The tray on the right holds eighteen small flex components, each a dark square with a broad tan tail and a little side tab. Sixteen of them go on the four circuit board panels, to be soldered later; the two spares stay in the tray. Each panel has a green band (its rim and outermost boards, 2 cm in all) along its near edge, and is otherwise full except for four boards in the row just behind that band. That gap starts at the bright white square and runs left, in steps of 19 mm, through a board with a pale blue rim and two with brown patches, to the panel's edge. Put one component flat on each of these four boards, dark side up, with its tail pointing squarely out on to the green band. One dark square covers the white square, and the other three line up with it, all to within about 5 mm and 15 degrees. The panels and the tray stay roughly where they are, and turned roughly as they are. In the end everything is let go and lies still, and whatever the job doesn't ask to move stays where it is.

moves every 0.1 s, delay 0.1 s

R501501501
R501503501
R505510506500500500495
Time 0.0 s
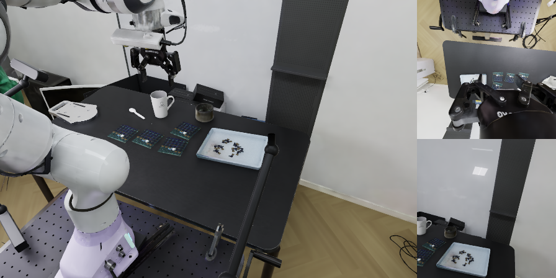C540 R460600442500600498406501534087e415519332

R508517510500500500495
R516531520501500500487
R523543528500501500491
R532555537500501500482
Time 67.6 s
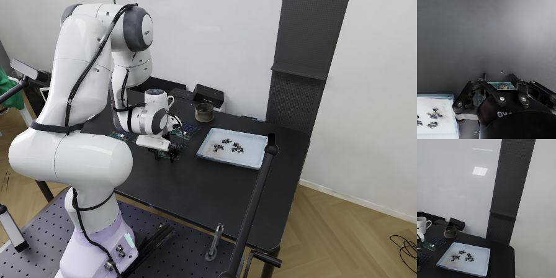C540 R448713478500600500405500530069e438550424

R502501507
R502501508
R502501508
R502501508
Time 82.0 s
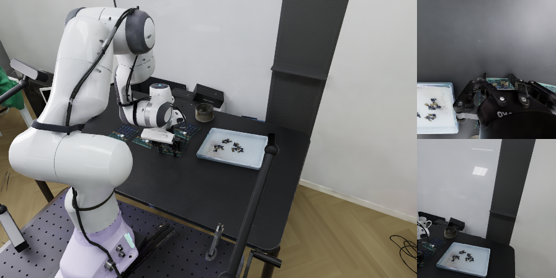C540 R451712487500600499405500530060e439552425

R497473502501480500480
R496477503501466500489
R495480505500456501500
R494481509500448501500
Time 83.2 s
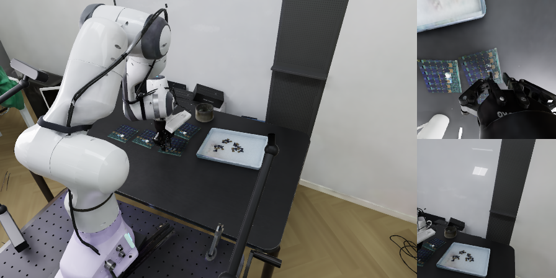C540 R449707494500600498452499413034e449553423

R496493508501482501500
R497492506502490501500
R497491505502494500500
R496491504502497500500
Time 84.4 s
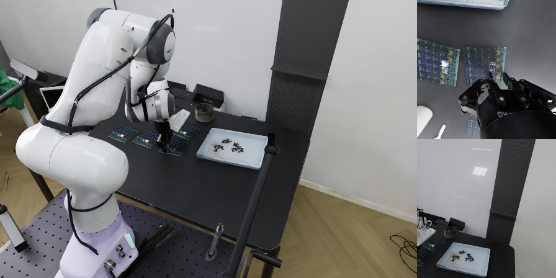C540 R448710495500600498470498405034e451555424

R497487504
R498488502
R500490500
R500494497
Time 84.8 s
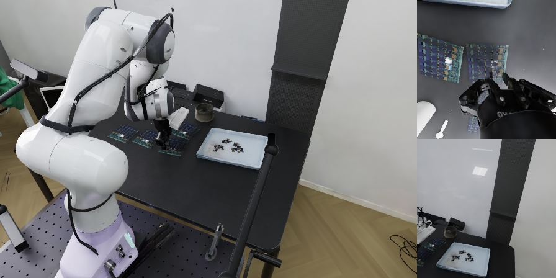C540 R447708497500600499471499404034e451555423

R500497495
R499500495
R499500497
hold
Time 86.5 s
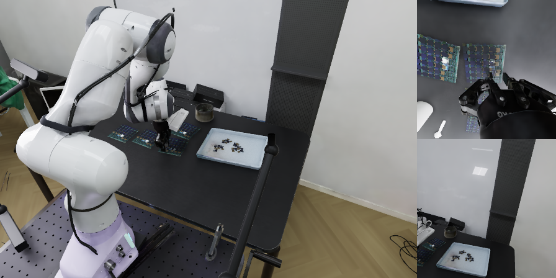C540 R447709495499600499471499404034e452555423

R504508507
R503508506
R501507504
R500504502
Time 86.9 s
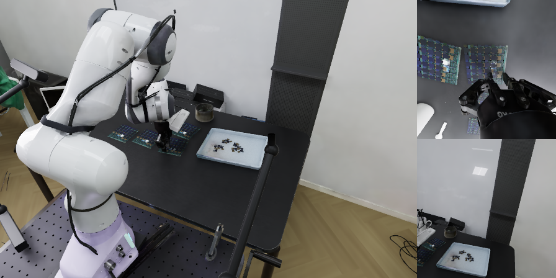C540 R448710496500600500470500405034e452556424

R499502501
hold
R500500499e500500500
R500498499e501499499
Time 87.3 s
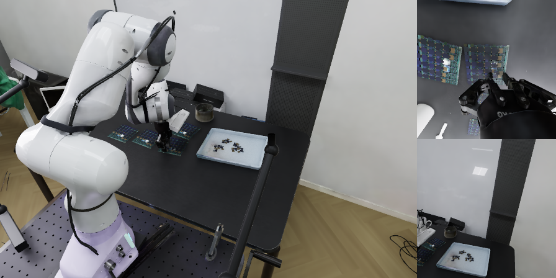C540 R448711497500600500470500405034e452557425

R500497499e501498498
R500497499e501497498
R500497499
R500497499
R500497499
R500497499
R500497499
R500497499
R500497499
R500497499
R500497499
R500497499
R500497499
R500497498
R500498498
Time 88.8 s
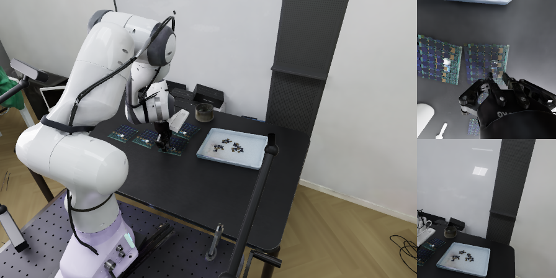C540 R447711497500600500470500405034e452557425

R500498497
R500499497
R500499497e501499499
R500499498e501499499
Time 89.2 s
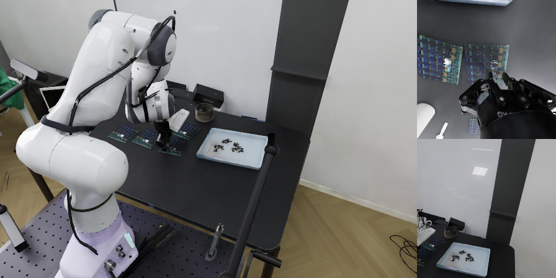C540 R448710497500600500470500405034e452557424

R500499498e501499499
Re500499499
hold
hold
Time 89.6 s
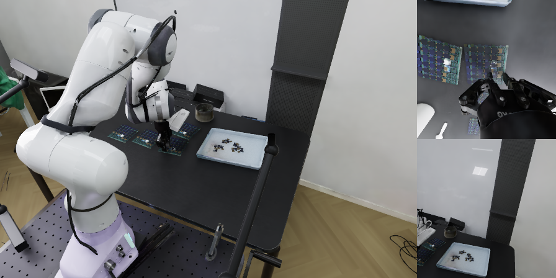C540 R448710497500600500470500405034e452556424

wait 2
Re501500500
R500501501e501501500
Re501501500
Re501501500
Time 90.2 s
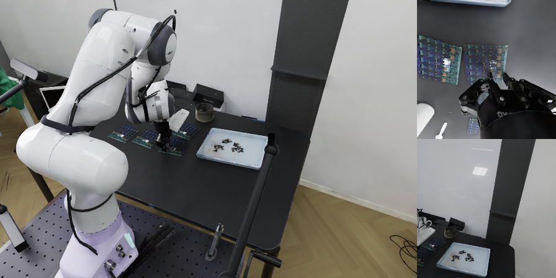C540 R448710497500600500470500405034e452556424

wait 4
Re501501500
R499502500e501502501
R500502500e501502501
R500502500e501502501
R500502500
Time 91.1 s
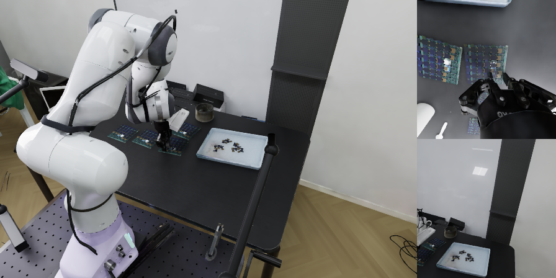C540 R448710497500600500470500405034e452556424

R499502500
R499502500
R499502500
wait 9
R500500502500501500465
R500500501500501500465
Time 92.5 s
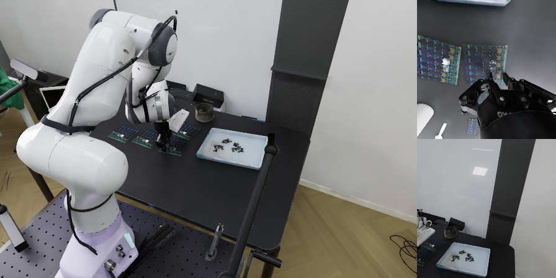C540 R447710496500600499470500405033e452556424

R500500501500501500468
R500501500500500500477
R500500500500500500477
R500499500500500500477
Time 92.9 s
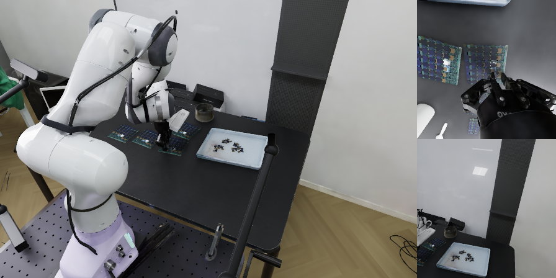C540 R447710497500600500469500405023e452556424

R500496500
R500494500
R500489500
R501486499
R501484498
R502483497
R502485496
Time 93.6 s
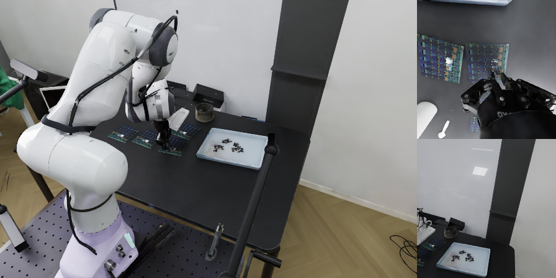C540 R447709498500600500469500405023e453556424

R501488494
R501490493
R500492493
R500492493
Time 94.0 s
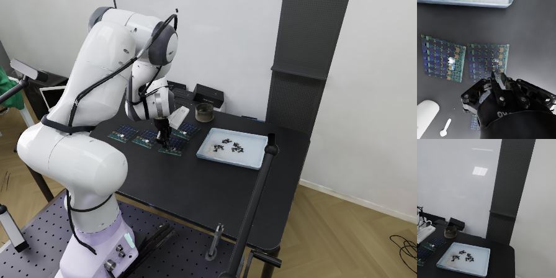C540 R447708498500600501469501405023e453555423

R500492493
R500492493
R500493494
R500496496
R500498498
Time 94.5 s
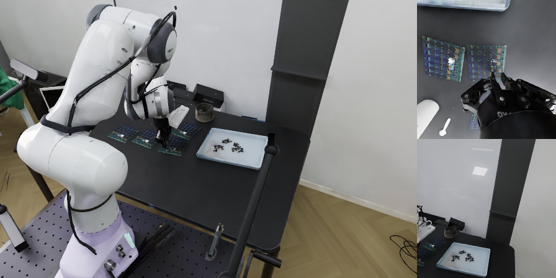C540 R448706497501600500469500405023e452553422

hold
hold
R500502501
R500502501
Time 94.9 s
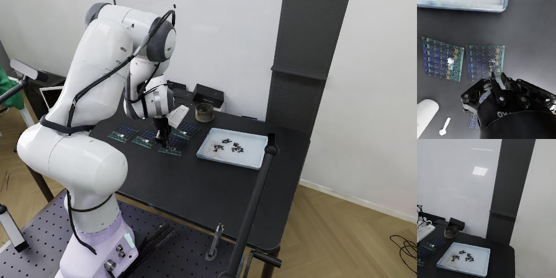C540 R447705496500600499469500405023e452553422

R500502501
R500502501
R500502501
R500502501
R500502501
R500500501
R500498502
R493494505500502501490
R487491508500503501490
R471489517500506500490
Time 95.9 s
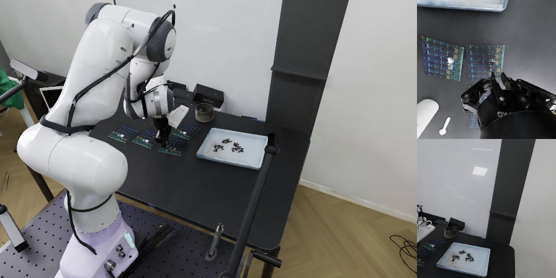C540 R447705497500600500469499405023e452553422

R458488524500509499490
R447493531500513499490
R439499534500514498490
R447508531500513498490
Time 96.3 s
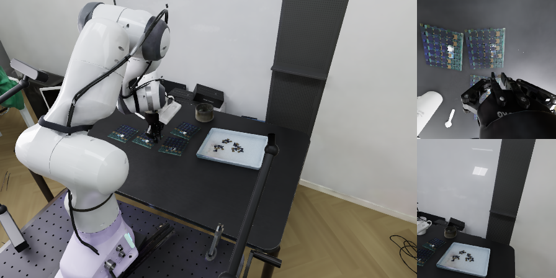C540 R435702502499600500462499408023e447553424

R457516528500512498490
R477519520499509498490
R492518515499507498490
R501515511500505498490
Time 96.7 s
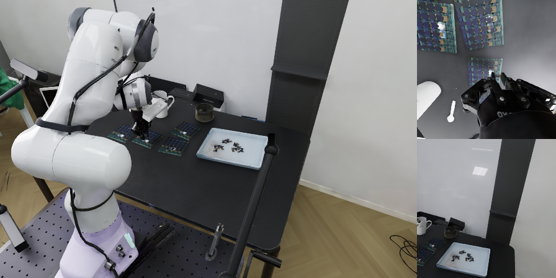C540 R421704508499600500454499411023e440556428

R504512509500504498490
R502509508500503498490
R500507507
R500506506
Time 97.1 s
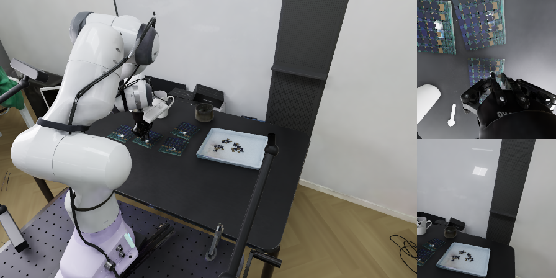C540 R422706509499600499452499412023e440559429

R500505506
R500505506
R500505505
R500504504
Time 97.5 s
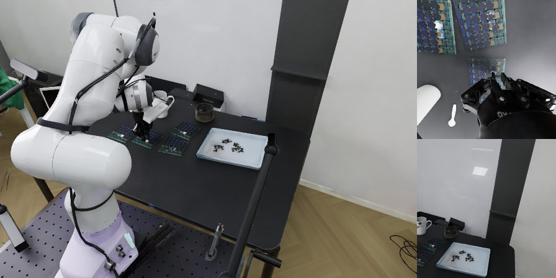C540 R422706510499600499452499413023e440559429

R500503503
R500502502
hold
hold
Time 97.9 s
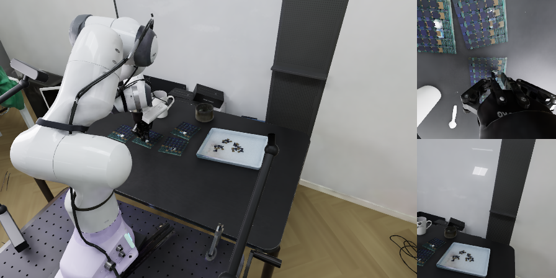C540 R421708511500600499450499413023e438561430

hold
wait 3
R500501499e502500500
R500506498500499500490e501503501
R499508498e501504502
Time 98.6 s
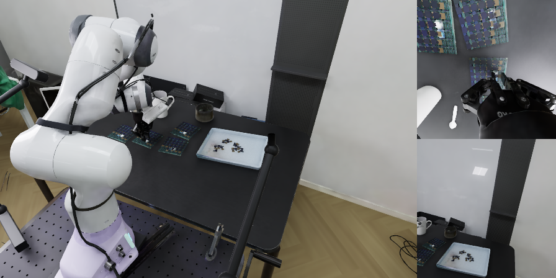C540 R422708511500600499451500413018e438561430

R499507498500499501486e501504502
R499505500
R500502502
R500501503
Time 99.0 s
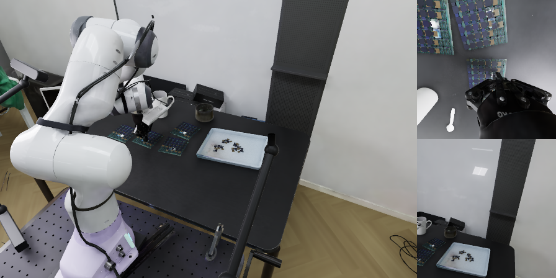C540 R422709510500600498451499413000e438562431

R499501502
R499501502
R499501502
R499501502
R499501502
R499501502
R499489501
R500477501
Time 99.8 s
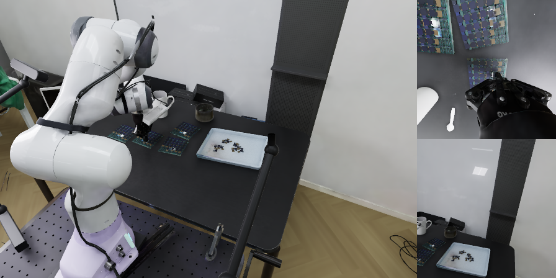C540 R421710511500600499451499413000e438562431

R500458500
R500440497
R497441492499500500535
R496448486497500500535
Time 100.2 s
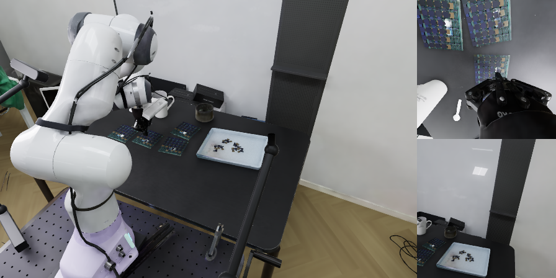C540 R422701515500600502452502412001e438558429

R486465484496500500532
R478480484496501501522
R471490486496501501513
R468494488496502500500
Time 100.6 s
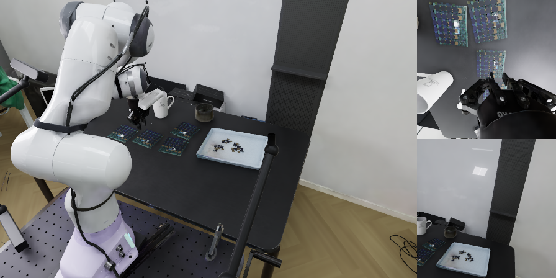C540 R418692515500600503453503412033e437552425

R474496489496502500500
R481496491497503500500
R490496492497503500500
R497497493497503500500
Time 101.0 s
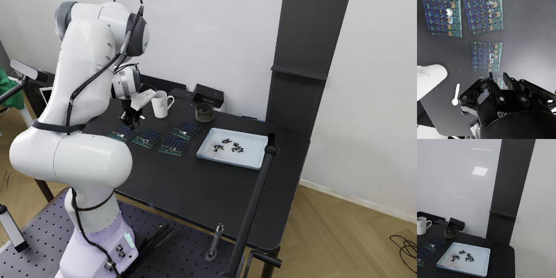C540 R410692514500600502454502411035e434552426

R499498493497503500500
R499499493497503500500
R499500493497503500500
R499501493497503500500
R499502494497503500500
R499501494497503500500
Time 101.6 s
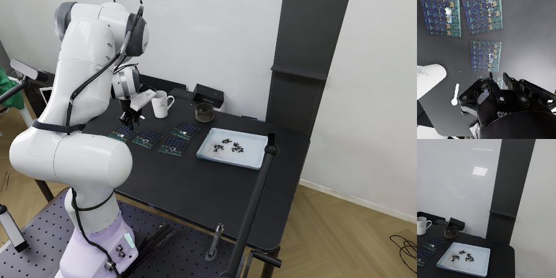C540 R410693514500600502454502411035e434552426

R499501495497503499500
R499500496497503499500
R499500496498503499500
R499499496498503499500
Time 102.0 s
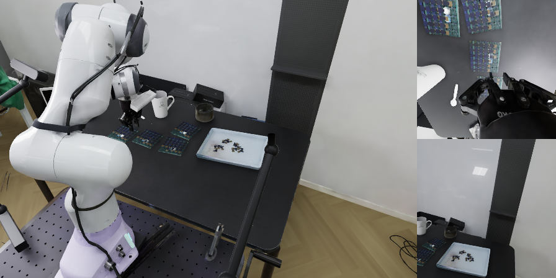C540 R410693514499600502454501411035e434553426

R499499496498503499500
R499498496498503499500
R499498496498503499500
R500498496498503499500
R500498497
R501498498
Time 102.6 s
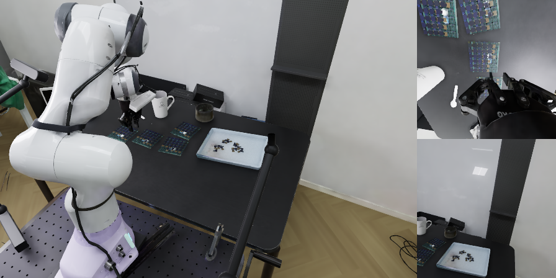C540 R410693513500600501452501412035e434553426

R501498499
R501498499
hold
hold
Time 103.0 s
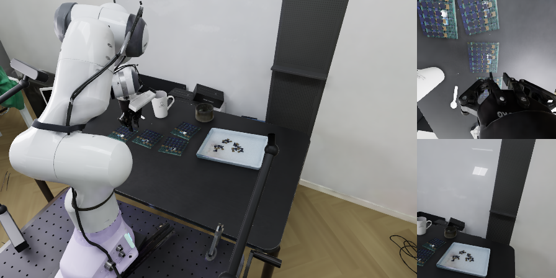C540 R410693513500600500451500413035e434553426

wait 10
R502500498500501500500
R503500497500503500500
R513500492500513500486
R523500488500523500486
R538500481501538500488
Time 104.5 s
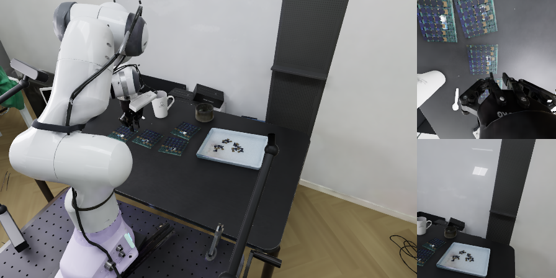C540 R412693512500600499445499416027e434552426

R549499476502550500500
R558502471502559500500
R562505467503564500500
R560512467503563500500
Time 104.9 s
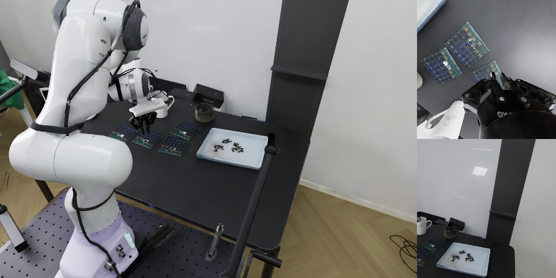C540 R427694504501600497412499453020e435548423

R556518469503561500500
R543522475503550500500
R531525482503540500500
R516522491503525501500
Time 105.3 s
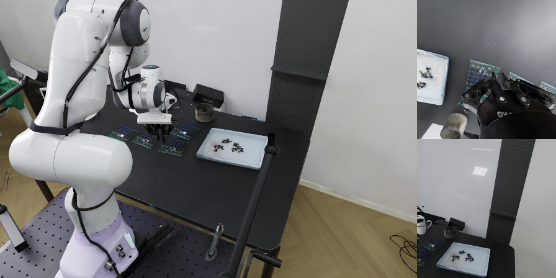C540 R445698494501600497400501510020e437546421

R506521498503515501500
R500519502503507501500
R498517504502504501500
R498514505502502500500
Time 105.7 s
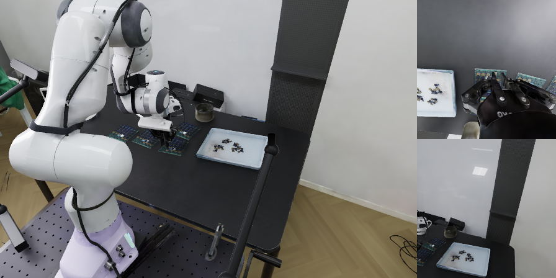C540 R448701491500600498403501526020e438547421

R498513506
R498511507
R498511507
R499511507
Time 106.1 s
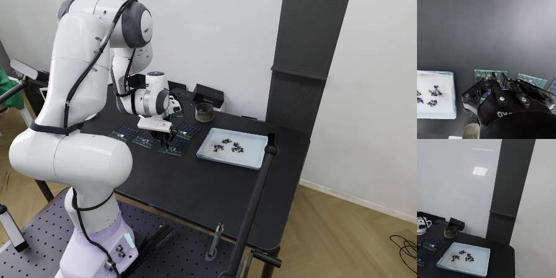C540 R448702491500600498404501527020e438547422

R499511507
R498510506
R499508505
R499504505
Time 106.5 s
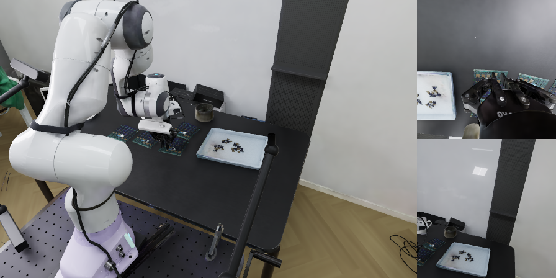C540 R448704492500600499404500527020e438548423

R499501503
R500499502
R499498500
R499498499
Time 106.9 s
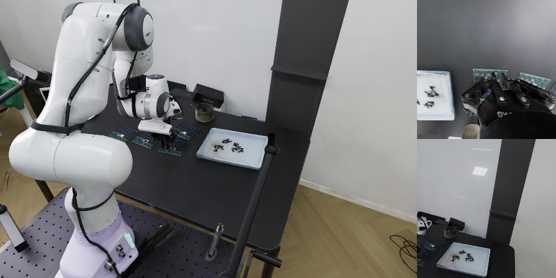C540 R448705493500600500404501527020e439550424

R499498498
R500498498
R501498498
R501498498
R501498498
R501498498
R501505499e502503502
R500518499e502513508
R500525499e501518512
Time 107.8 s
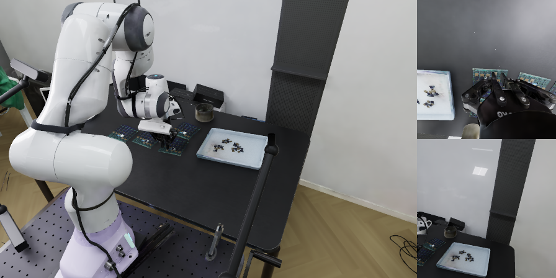C540 R448706493501600500404501527020e439550424

R500523500e500517511
R500518504
R501511506
R501506507
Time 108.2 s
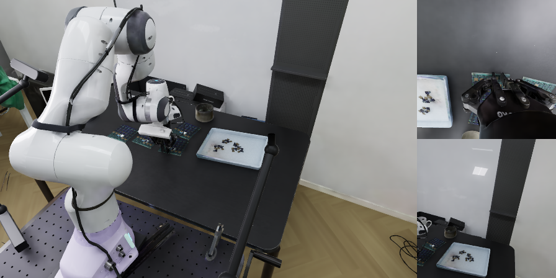C540 R448710491500600499404501527020e439553425

R501505506
R501505505
R501505504
R501504502
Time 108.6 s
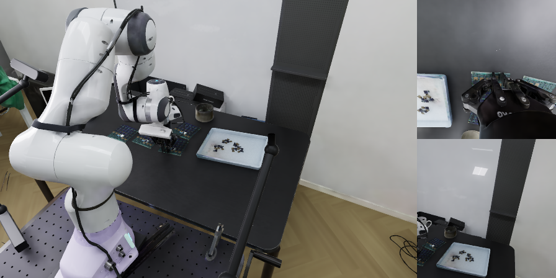C540 R448711493500600499404500527020e439553426

R500503501
R500502500
R500502500
R500502500
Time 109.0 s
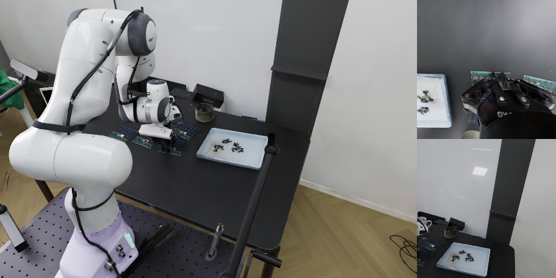C540 R448711493500600500404500528020e439554426

R500502500
R500502500
R500502499
R500502499
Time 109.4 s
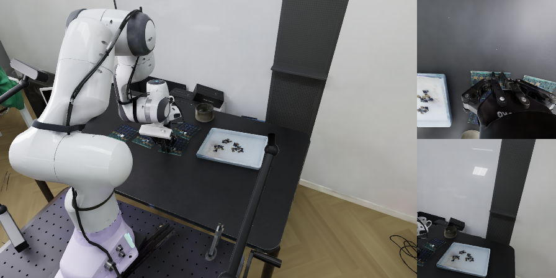C540 R448711493500600500404500527020e439554426

R500502499
R500502499
R500501499500500501480
R500500499500500501480
R500500499500500501483
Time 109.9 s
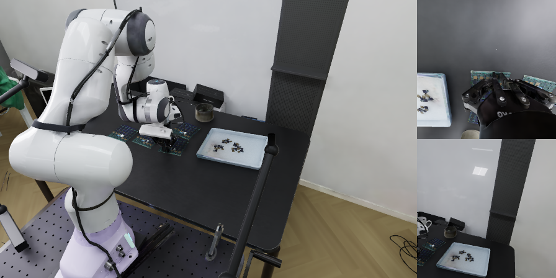C540 R448711493500600500404500527013e439554426

R499500498500500501491
R499500498500501501491
R499500498500501501491
R499500498
R499499498
R499499498
R499500498
R499500498
R499500498
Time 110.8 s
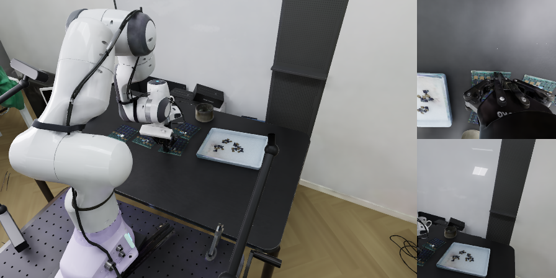C540 R449711493500600500404500527009e439554426

R499500498
R499500498
R499500498
R499500498
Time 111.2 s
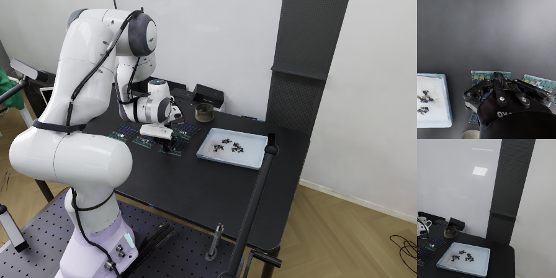C540 R449711493499600500404499528009e440554426

R499500498
R499499498
R499498498
R499496498
R499494498
R499492499
R500490499
R502491501499501500491
R503491502499502500491
R505491504499503499491
R506492505499504499491
R506493505499504499491
R506495505499503499491
R506495505
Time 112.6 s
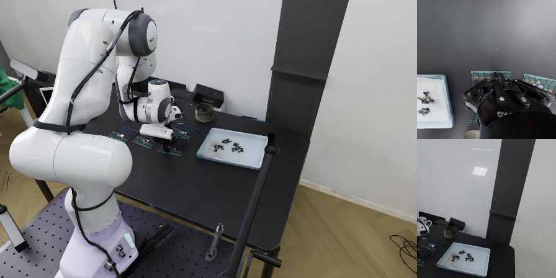C540 R449711494499600500404499530009e440554426

R505496505
R505496505
R505496505
R505496505
R505496505
R504496504
R503496503
R501496501
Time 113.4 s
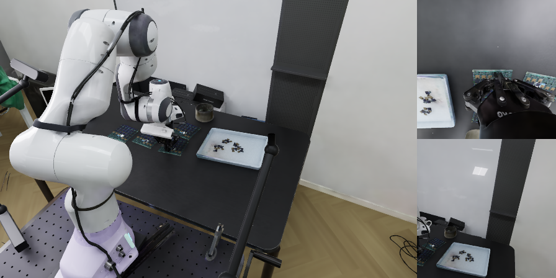C540 R450711494499600500405499531009e440554426

R499497500
R499498499
R499498499
R499498499
